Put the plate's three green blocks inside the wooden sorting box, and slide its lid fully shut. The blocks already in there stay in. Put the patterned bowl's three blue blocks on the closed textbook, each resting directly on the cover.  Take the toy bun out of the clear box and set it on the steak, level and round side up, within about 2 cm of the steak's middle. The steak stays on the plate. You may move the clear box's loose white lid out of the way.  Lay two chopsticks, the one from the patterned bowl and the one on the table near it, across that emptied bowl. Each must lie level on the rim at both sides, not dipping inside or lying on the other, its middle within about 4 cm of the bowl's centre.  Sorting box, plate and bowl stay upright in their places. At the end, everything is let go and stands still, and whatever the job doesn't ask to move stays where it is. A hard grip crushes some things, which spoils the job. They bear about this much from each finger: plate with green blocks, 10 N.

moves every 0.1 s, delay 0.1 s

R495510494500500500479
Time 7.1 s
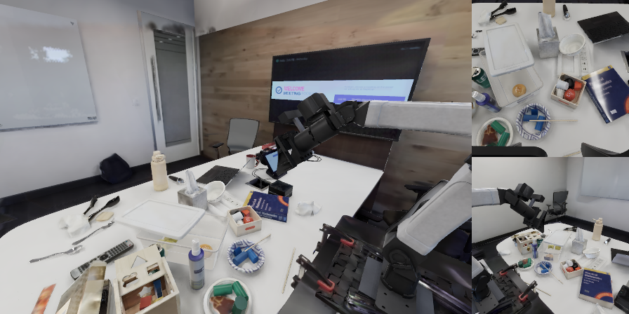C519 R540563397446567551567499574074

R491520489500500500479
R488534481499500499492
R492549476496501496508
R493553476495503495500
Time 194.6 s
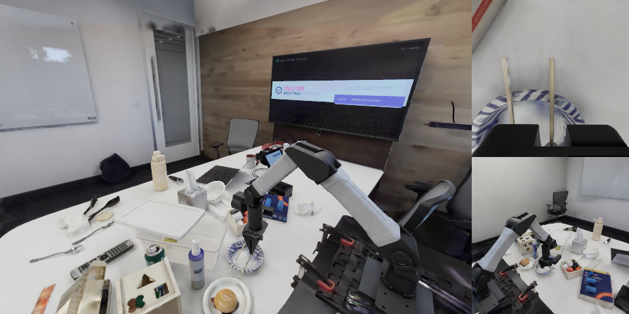C519 R519652395509600503589494454002

R487497505502500503498
R487495505503500503498
R488494505503500503498
R488495505502500503498
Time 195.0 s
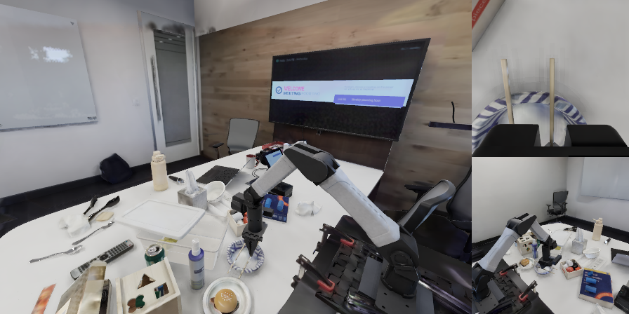C519 R519653395509600503589494454002

R488495505502500503498
R490495504502500503498
R494497501
R497498499
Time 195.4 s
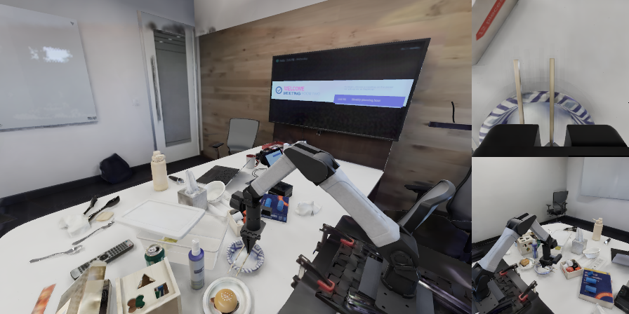C519 R516653396506600505589496454002

R498498500
hold
R499498501
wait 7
R499499500500500500526
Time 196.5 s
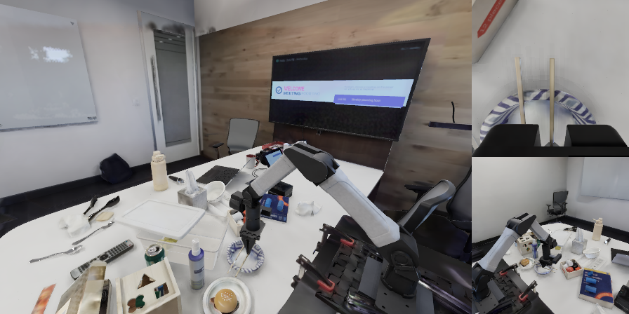C519 R516653396506600505589497454002

R500499500500500500526
R499499500500500500521
R499499500
hold
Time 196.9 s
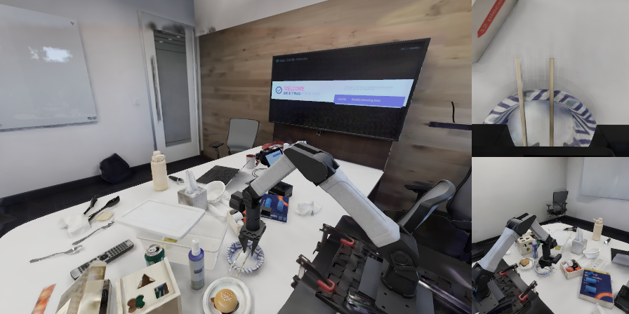C519 R516653396506600505589497454029

hold
R497486502502498501500
R494474505504497503500
R494466504505494502500
R496460503505491501500
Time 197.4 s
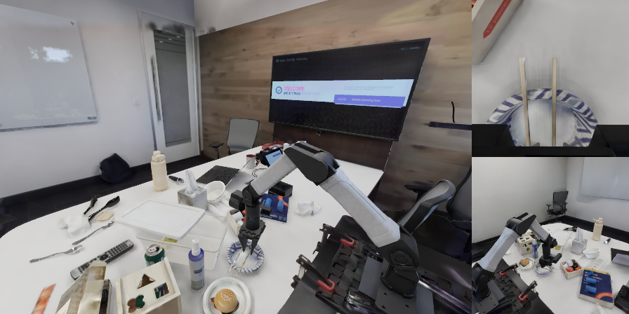C519 R515650397505600506589498454029

R508463495505486498500
R518468490505483496500
R525467486506479494500
R529467484507477493500
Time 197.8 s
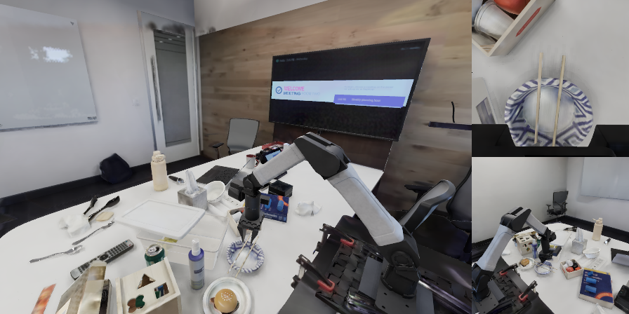C519 R515639396503599511593501464029

R527467486508475494500
R526467487508475494500
R525467489508476495500
R526469489508476495500
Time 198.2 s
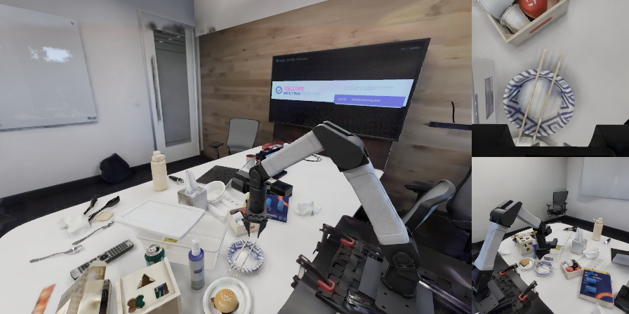C519 R519628393502598519599502483029

R527470489507478495500
R527470489506480495500
R522481492504486495500
R518493494502491495500
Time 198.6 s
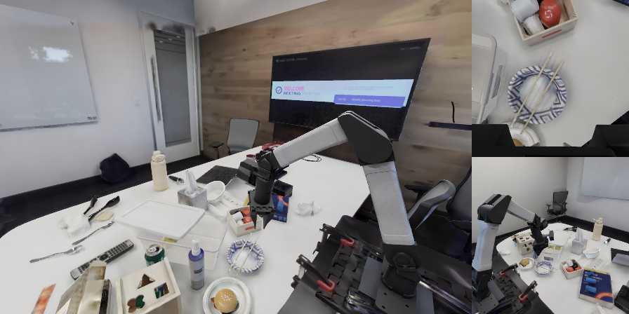C519 R524615390496596527600503505029

R515503495500494494500
R515507494499496494500
R514507494499497495500
R513507494499498495500
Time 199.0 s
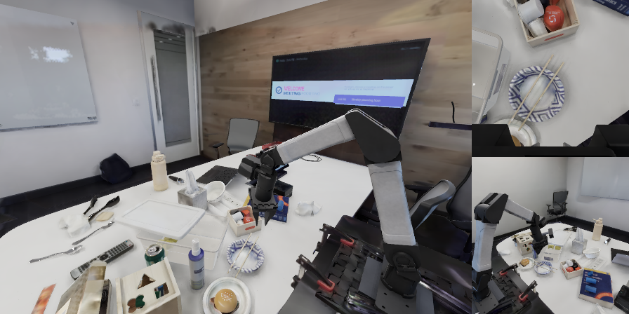C519 R525613390495596528599502510029

R510504495500498496500
R505501498
R502499499
hold
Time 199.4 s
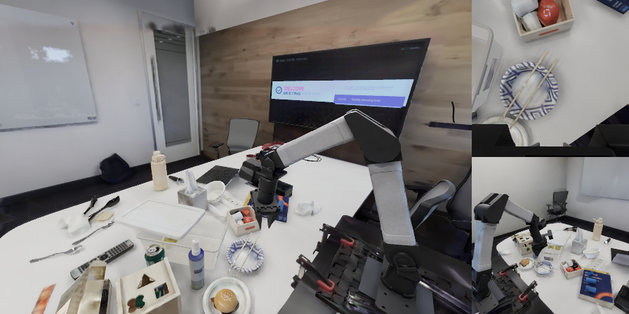C519 R528615389499596528599498512029

hold
hold
hold
hold
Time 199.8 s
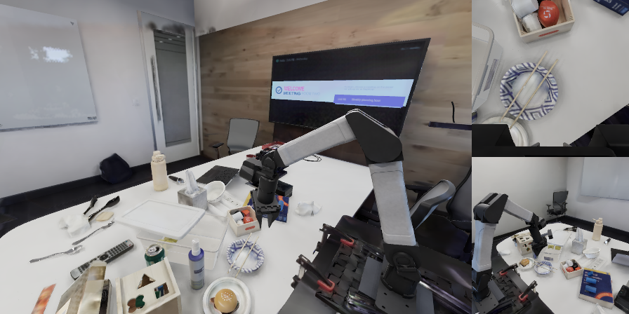C519 R528614389499596528599498512029

hold
hold
hold
hold
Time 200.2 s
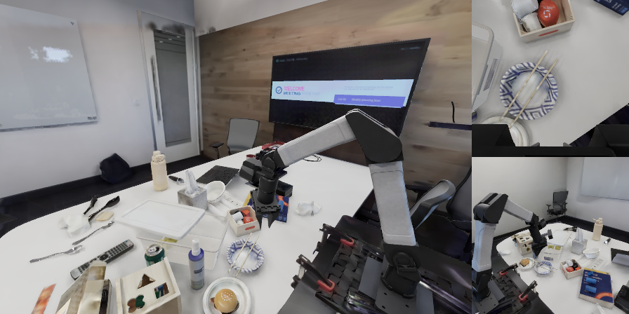C519 R528614389499596528599498512029

hold
hold
hold
hold
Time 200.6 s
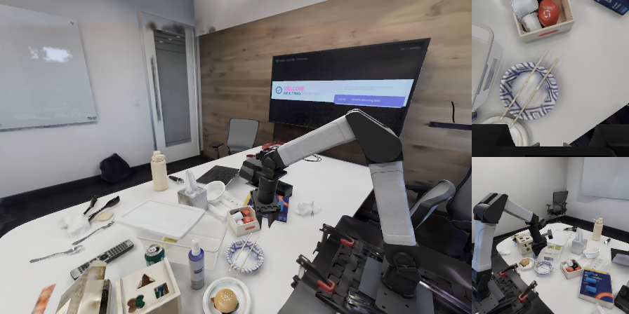C519 R528614389499596528599498512029

hold
hold
hold
hold
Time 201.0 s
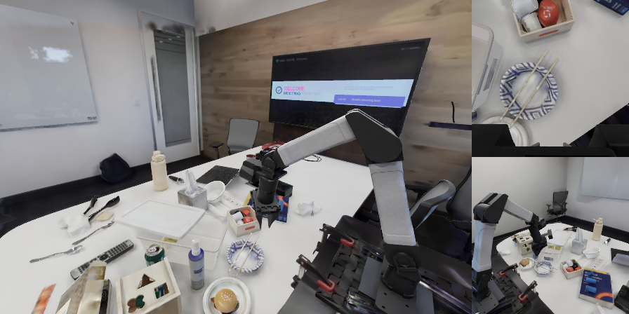C519 R528614389499596528599498512029

done
